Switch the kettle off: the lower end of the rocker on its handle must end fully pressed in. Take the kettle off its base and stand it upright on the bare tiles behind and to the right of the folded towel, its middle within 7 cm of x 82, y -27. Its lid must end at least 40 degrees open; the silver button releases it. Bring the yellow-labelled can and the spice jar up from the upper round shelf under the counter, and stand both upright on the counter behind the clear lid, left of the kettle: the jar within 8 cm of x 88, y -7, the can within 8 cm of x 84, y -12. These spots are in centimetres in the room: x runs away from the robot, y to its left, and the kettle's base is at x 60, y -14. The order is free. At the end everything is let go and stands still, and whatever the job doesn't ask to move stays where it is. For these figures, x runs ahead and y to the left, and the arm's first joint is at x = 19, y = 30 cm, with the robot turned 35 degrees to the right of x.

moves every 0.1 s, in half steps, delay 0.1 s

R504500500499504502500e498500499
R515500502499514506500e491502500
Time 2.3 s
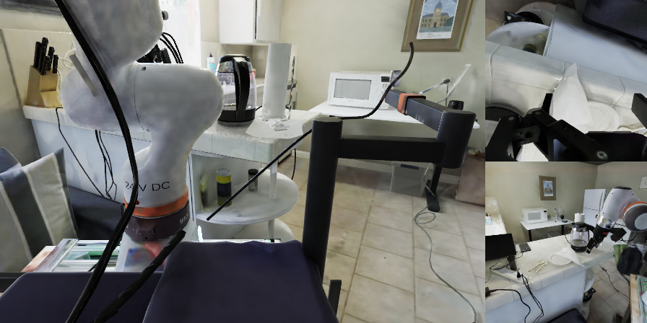C521 R431524472506596529402500522087e455442339

R533498503497532514500e480502498
R552498502495552525500e467504497
R571494501492572534500e454506497
R581490500491588541500e439510498
R588482499491600548500e428512501
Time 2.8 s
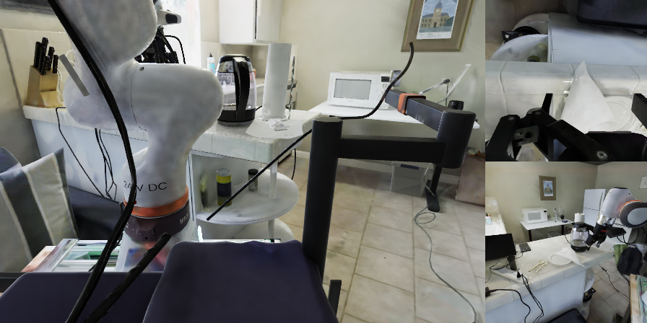C521 R441525473499597525416486552087e450442339

R589474502492612555500e420514507
R590464508493620561500e413514515
R593456514496624564500e408516528
R595446520497626570500e405516540
R596438525501624572500e406518552
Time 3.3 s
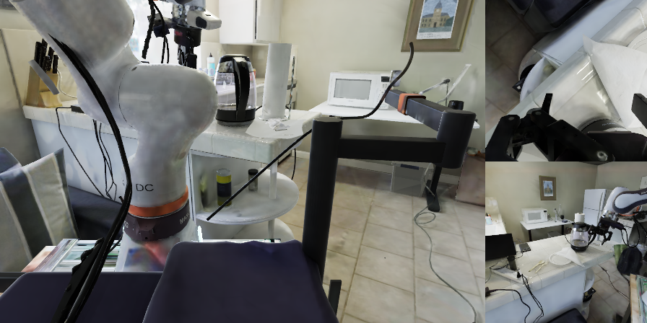C521 R460521475480594529484468593087e437444343

R600430530504622574500e410518564
R605424534506616575500e417518572
R607418534511610573500e424518581
R610414533515602571500e435518585
R610412528515592566500e444518586
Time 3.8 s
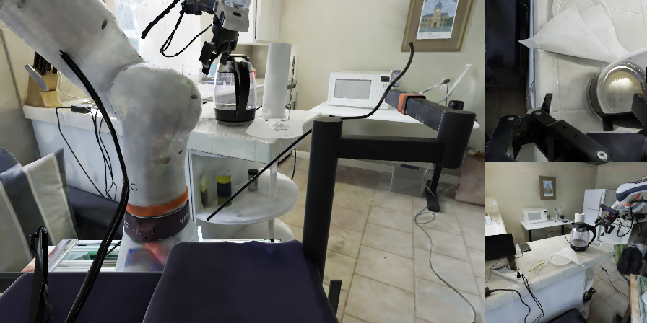C521 R482509480469578555565475572087e424446355

R606414524516580560500e454518584
R597418521519568552500e463516580
R582428517516556544500e471514571
R564440513514542536500e479514557
R541456509509528524500e483510541
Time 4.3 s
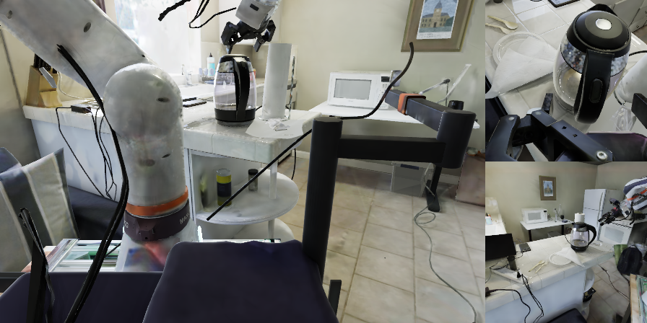C521 R502497482475561575594495535087e418448367

R520468509505516515500e487508527
R504478509502508508500
R496482511501504505500
R494482510
R495484509
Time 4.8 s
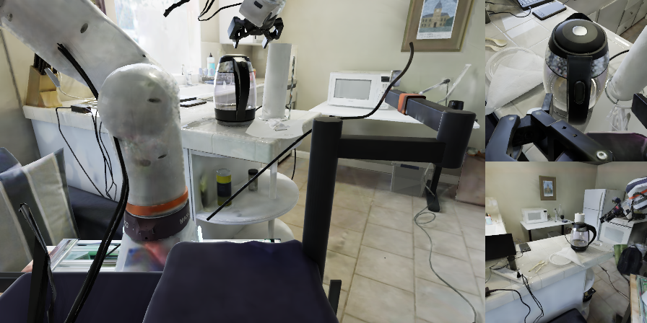C521 R505495483477558578596499529087e417449370

R499486506
R501492503
R502496501
hold
hold
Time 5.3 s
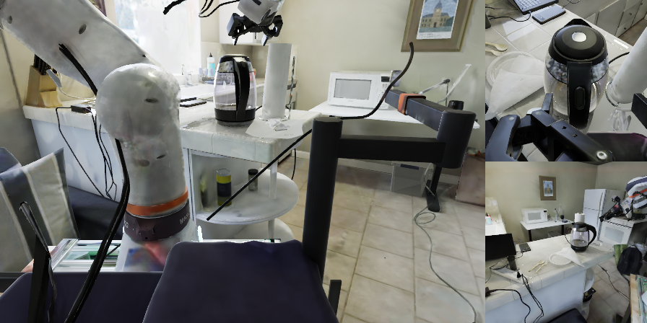C521 R504493483477558578596500528087e416449371

hold
hold
R493512508500502500460
R487524515500502500460
R483536518500502500460
R487546515498504499460
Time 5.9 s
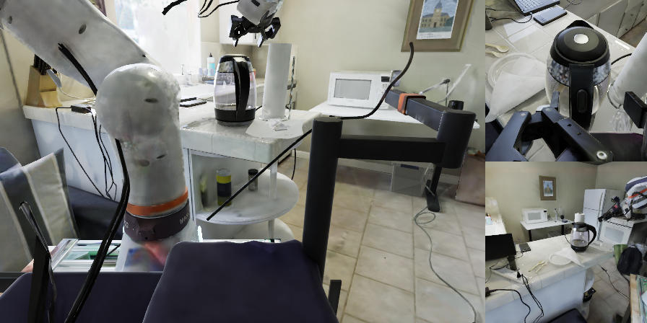C521 R502494485476557578596501529063e416450372

R494548510499506497460
R499546506499506497460
R502542501502504497460
R503538499502504497468
R504540498503502495478
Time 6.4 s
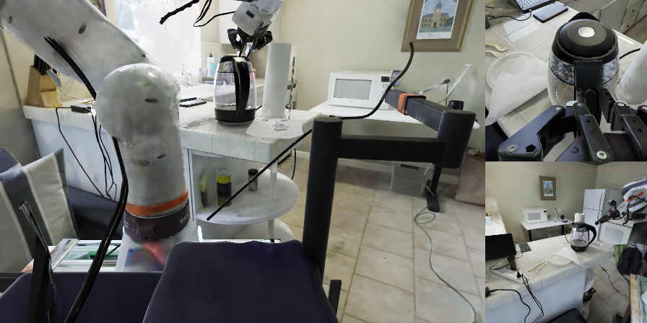C521 R501500488476557578596503527012e415450373

R504542498501502494488
R503546499501500494500
R503548499
R503546499
R504544500
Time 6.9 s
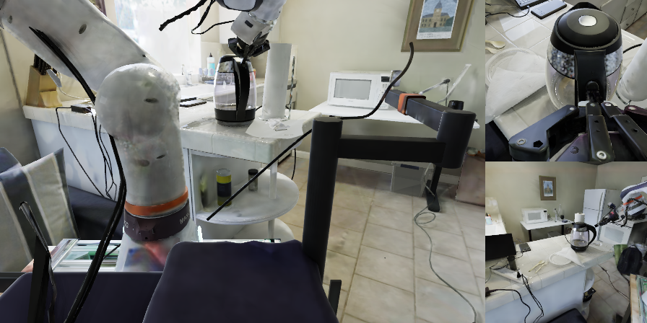C521 R500506488477558578596503526000e415450373

R504540500
R504538500
R504532498
R501532498
R501484498
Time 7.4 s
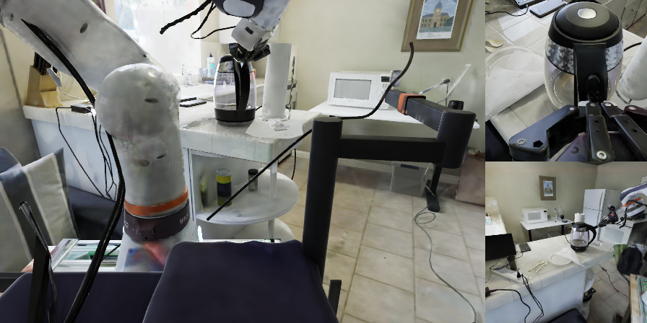C521 R501508488477557579596502526000e416450373

R500436500
R493398524
R485372542
R478404563
R473442575
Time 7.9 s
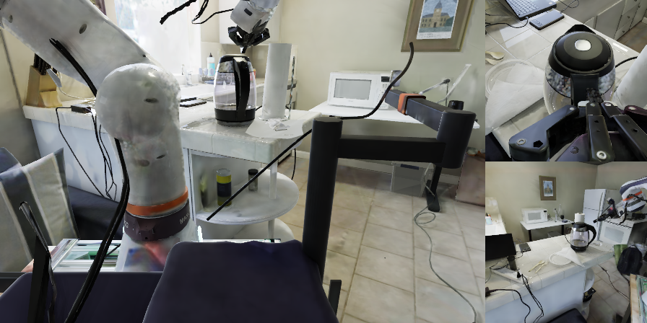C521 R499492494478555580597500526000e415450374

R475480585494498499500
R491500568
R497510574
R500514581
R499514578
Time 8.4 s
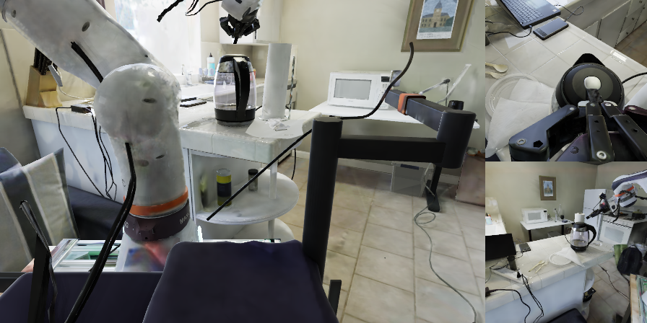C521 R493490507477558578596501527000e418449377

R498522572
R499528562
R506532542
R508532526
R513530514
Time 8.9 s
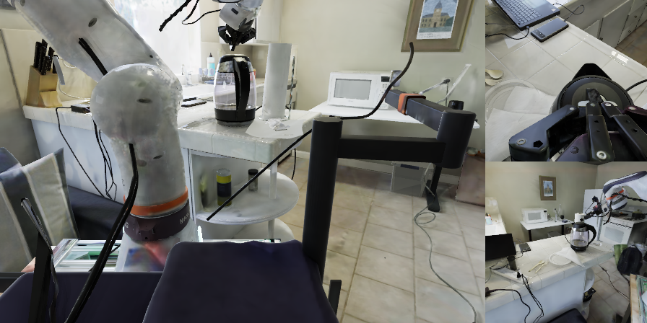C521 R491496516477559578596503527000e423446381

R513530510505500496500
R513532505504500493500
R511536501504500493500
R510536499501500494500
R509536496501500494500
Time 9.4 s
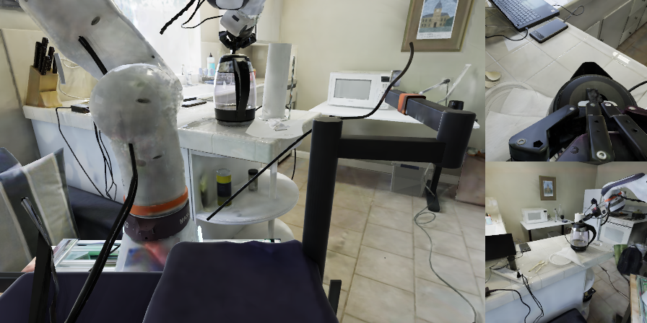C521 R491498518476557579596503527000e425445381

R514492480513502498500
R518450464525502500500
R524440438536502505540
R521442415543500506540
R511470424533498503540
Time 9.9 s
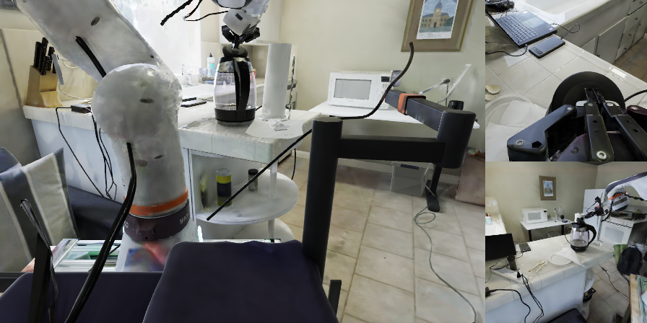C521 R495489514475543587597503526014e424445378

R506498421535498504540
R505512418539500504540
R506524416545500505537
R508532417545500505527
R503532435535500504518
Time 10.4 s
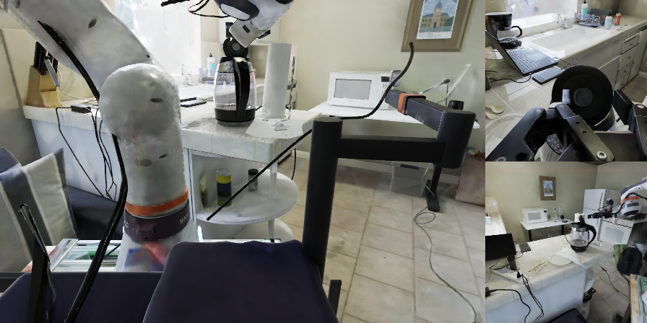C521 R499488502473518595596502527062e423445372

R499536449532500504508
R495536465529500505500
R493540473529500505500
R496536479521500503500
R496536486517500503500
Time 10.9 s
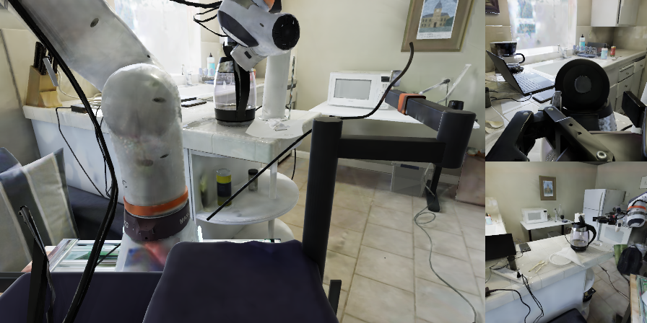C521 R500492495473499596596501527070e425444371

R495534493514500503500
R492534498514500503500
R491538500514500503500
R491540500514500503500
R491538500511500501500
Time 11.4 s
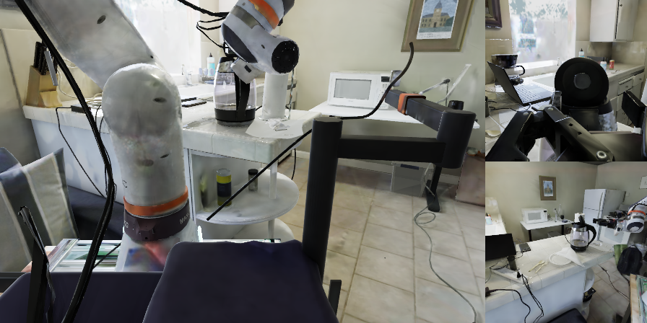C521 R500494495474489596596501527070e431442372

R491534500506500501500
R489528499
R488524498
R488520498
R488520498
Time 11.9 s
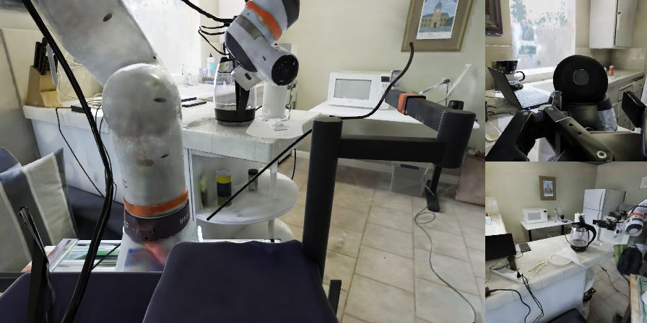C521 R500496495474486595596501527070e436440373

R490518497
R495514497
R501508498
R504504500
R504502500
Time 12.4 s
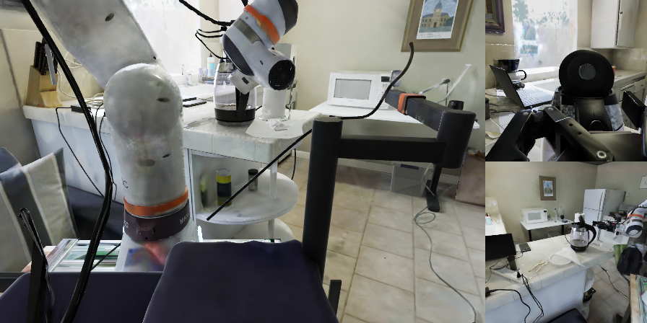C521 R499498495473486595596501527070e436440372

hold
hold
hold
hold
hold
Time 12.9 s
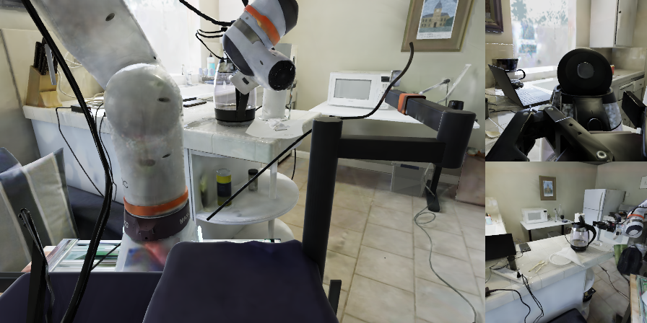C521 R499499495474486596596501526070e438439373

hold
R499526511
R495554520
R493564524
R494566527
R500562525
R502548524
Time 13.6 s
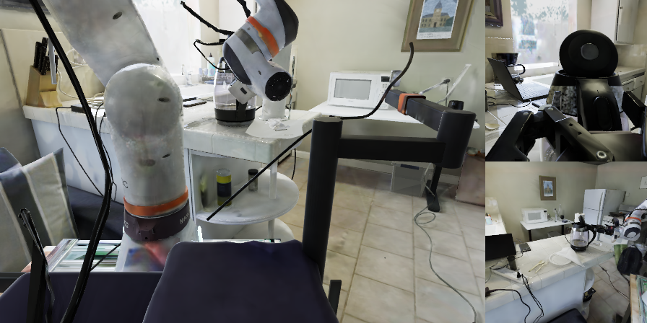C521 R497508497474487596596500526070e444438375

R506536522
R508520518
R510508515
R509500512503500499460
R508498509503500499460
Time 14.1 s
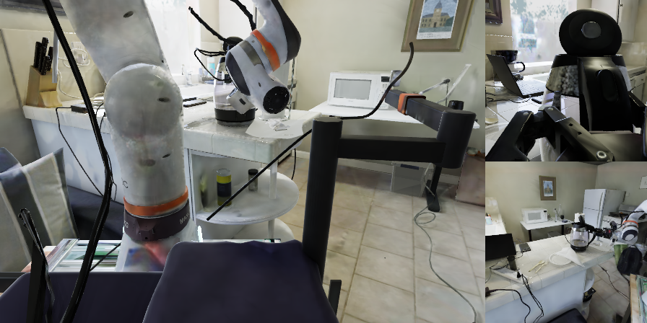C521 R497513499474487596596501527066e451437378

R507498508501500498460
R505498507500500500460
R500498504500498500460
R496500502500498500463
R497500501500498500463
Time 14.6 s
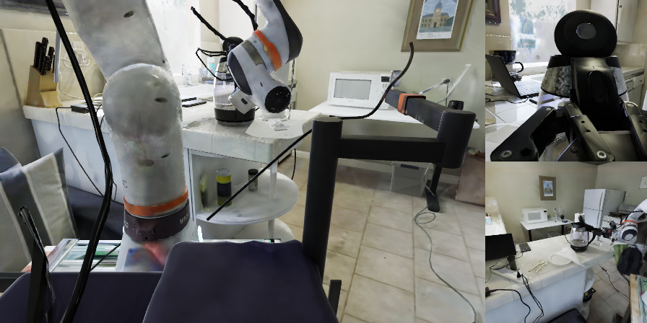C521 R498513500474487596597500526037e452437378

R497500501500498500463
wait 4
R496492500
R496482500
R496470500
R496458500
R496440500
R497426498
R497406498
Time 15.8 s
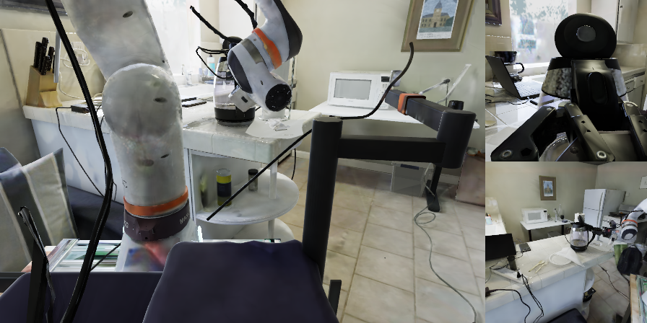C521 R498511500474487596596501526036e450437378

R496386495
R492370518506502501490
R490358542509504500490
R487374566512506502490
R488392585514508503490
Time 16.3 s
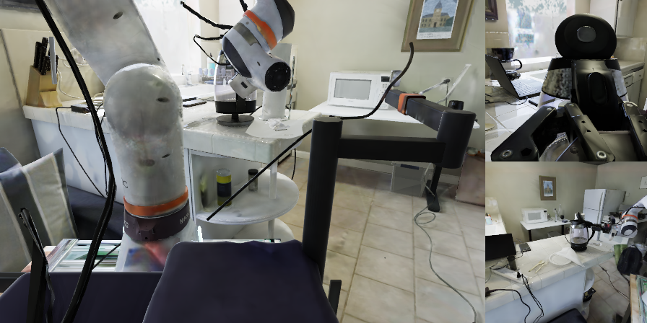C521 R498502505475492597597500525036e442438376

R489412595516508504490
R495430601515510506490
R502440605517510507490
R510446607518512505490
R518444582519510504490
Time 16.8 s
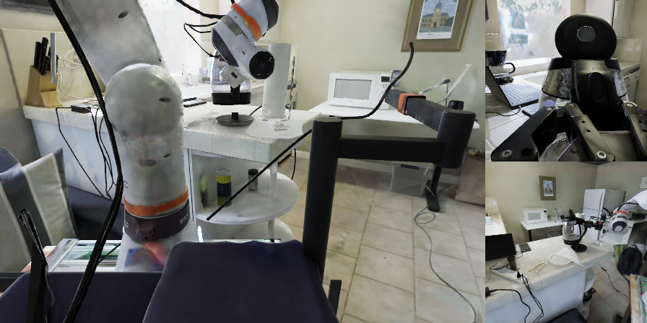C521 R492500521479492597598500521036e446438379

R521446584519510504490
R523448589517510503490
R520452601517512503490
R520448583517510503490
R519452587517510503490
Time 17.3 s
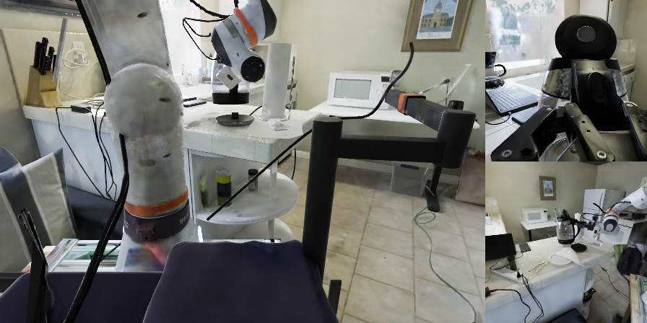C521 R491501535483491598598500517036e461438385

R521458593517510503490
R517462604515510502490
R516458585515508502490
R513468590515508502490
R511476594515508502490
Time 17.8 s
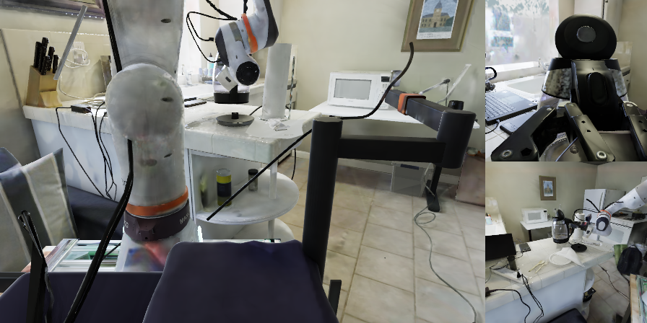C521 R491503547486489598599501514036e478442392

R508482603513508501490
R507476585513506501490
R509490577513506501490
R512498564512506500490
R510502559512506500490
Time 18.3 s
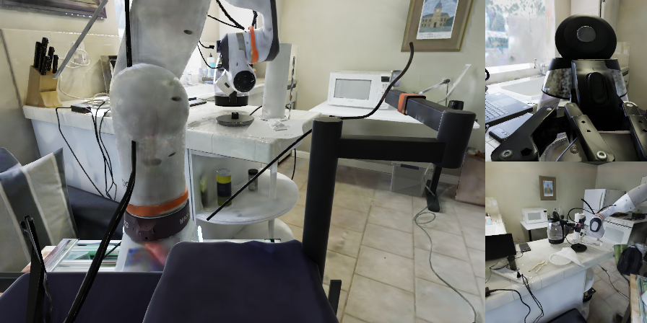C521 R491510559488488598599501512036e492450401

R506492550512506500490
R504486541512504500490
R502478533513504498490
R501476526511504497490
R500480521509502496490
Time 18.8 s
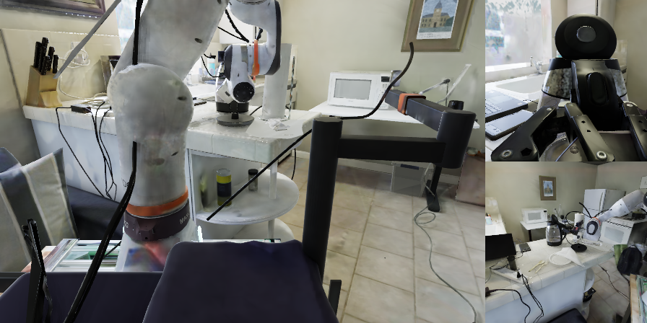C521 R492516564489487599599502511036e498456406

R500482516509502496490
R499488513508502498490
R499492511508502498490
R500496509506502497490e504508509
R500498509e505508507
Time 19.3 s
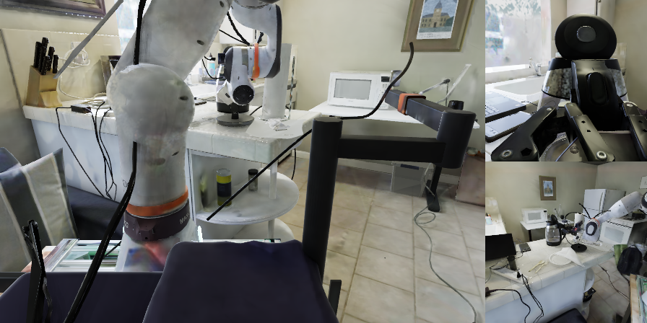C521 R492517565490485598599501511036e499457407

R500496507
R499496506
R498494503
R498494503
R498494503
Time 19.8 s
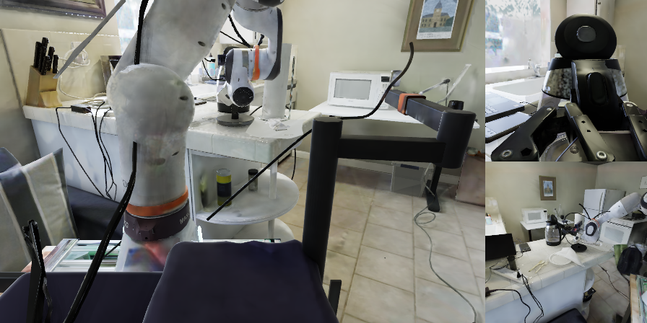C521 R492517566490484598599500510036e500458408

R498494503
R498494503
R499494502
R499494502
R499494502
R499494502
R499494502
R499494502
R499494502
R499494502
R500494500
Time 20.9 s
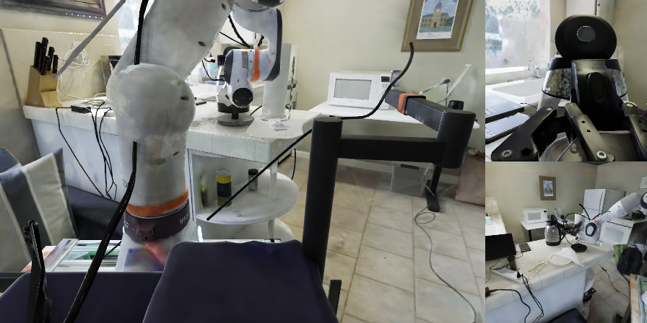C521 R492517566490483598600500510036e500459408

R500494500
R500494500
R501494498500500500530
R499494497500500500530
R501494473500500500530
R503512446496500500521
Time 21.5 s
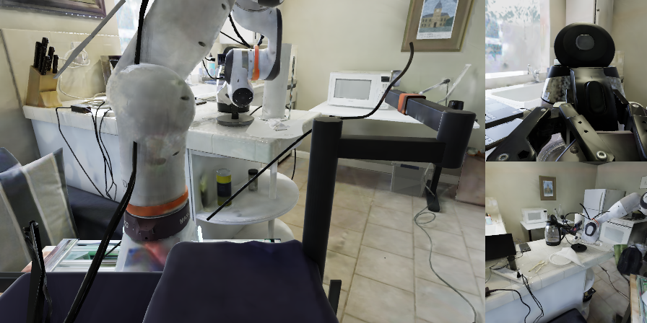C521 R492513567491479597600500510055e499458407

R504528412491498500511
R505538386490498501500
R505542378487498502500
R493546372487494502513
R483548368485492503513
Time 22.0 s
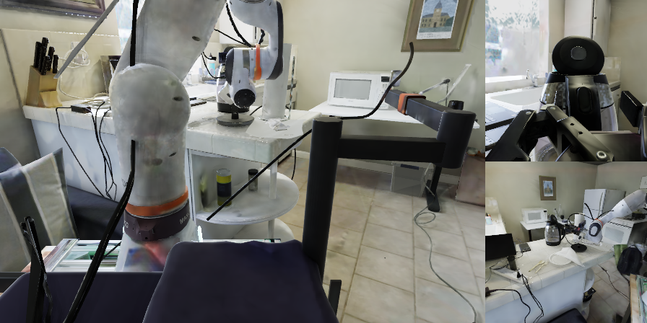C521 R495512556491477597600499509069e496452401

R473550365485490503510
R473548386486490501500
R463548387484486500500
R454548386484482500500
R448550378484478500500
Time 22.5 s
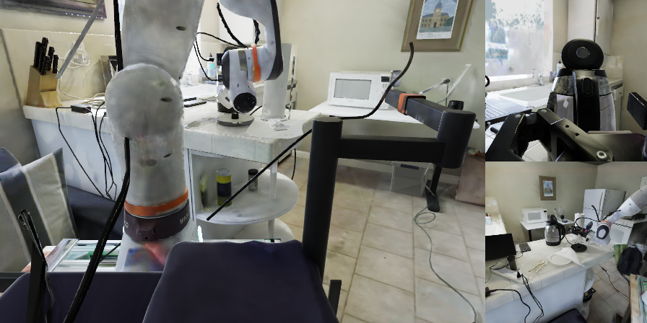C521 R491513540488478597599500513080e486445393

R457550395484482500500
R452552394482482499500
R446554393484480500500
R437554388484476500500
R450554402484480500500
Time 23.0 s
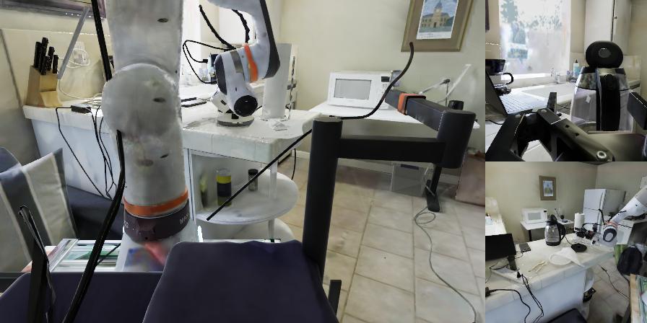C521 R482514527477478595597499523080e474440389

R452558403484482500500
R448560401487480499500
R443564394488478500500
R456562408487482502500
R459564407486482504500
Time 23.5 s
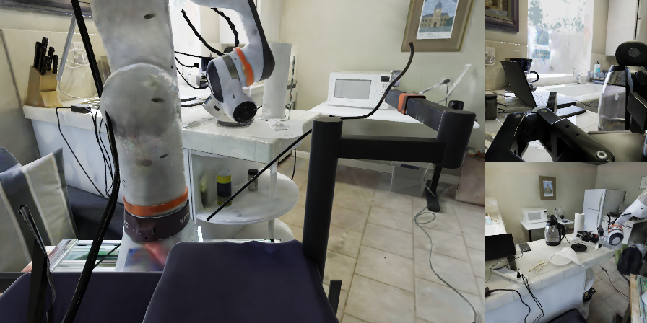C521 R472517515466477591594497534080e464438386

R458566405488482505500
R452568399491480504500
R463564412491484504500
R464568410491484504500
R460570408494484503500
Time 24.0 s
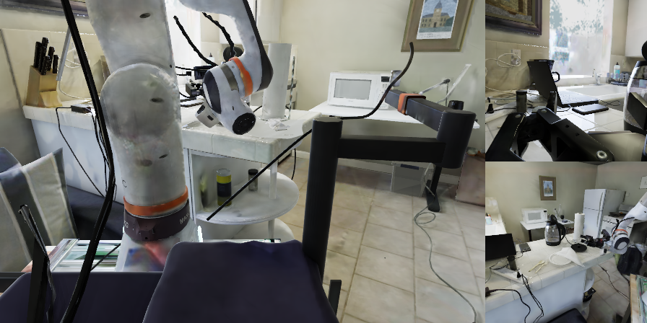C521 R463521503456476587590498544080e463438385

R453574402495482504500
R463566416495486504500
R464568417496488507500
R462570414496486507500
R455576405497484510500
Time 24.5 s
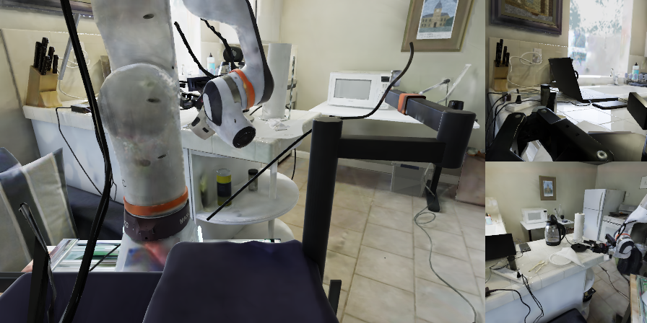C521 R456528491447475581585496553080e470439386

R465566420497488510500
R467566421497490510500
R463570419497490510500
R457578411495488509500
R463570424493490508500
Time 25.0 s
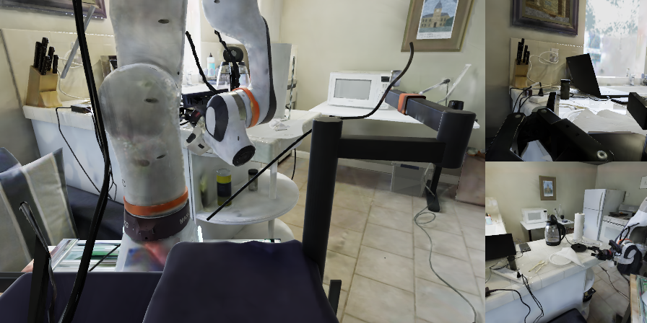C521 R450537480442473577580496560080e486443387

R466576426491492504500
R465584425488490500500
R464592417487490499500
R467576428488490500500
R470582432487494499500
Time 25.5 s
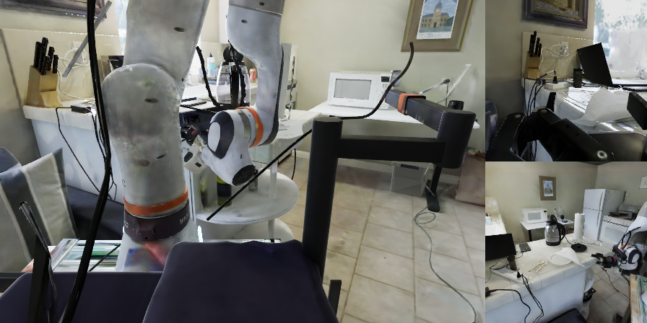C521 R448549470439476576578497562080e501450388

R472590436482494495500
R476602433480494491500
R474582441482494495500e558544496
R482584451482496492500
R491590460478500490500
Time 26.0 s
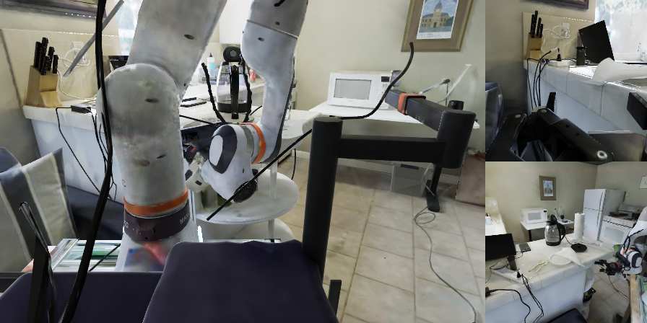C521 R449562464439486578579498561080e510456388

R500600463474502485500
R497580468478500490500
R503580479475504491500
R509586489474508490500
R517596494470512488500
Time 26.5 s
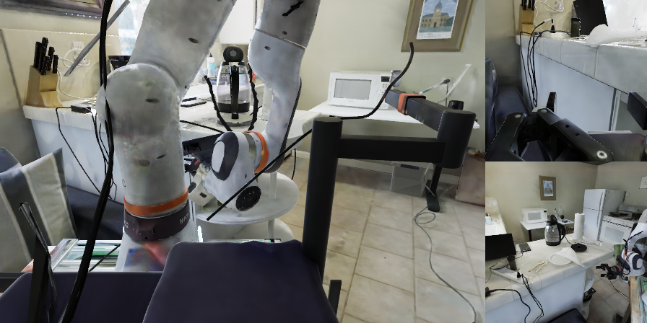C521 R454576462443500582582498557080e514460388

R521598500470516488500
R525596505471518490500
R526594508473520491500
R511576501479514497500
R510574506482514499500
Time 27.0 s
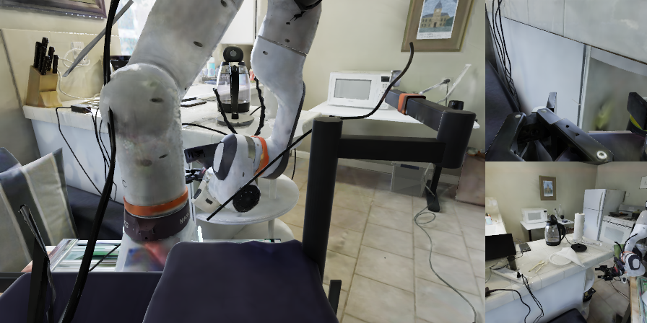C521 R465589468457516589590497544080e517463391

R513576510484518500500
R515578513486520501500
R510574510486516504500
R500566507488514505500
R495558504490510506500
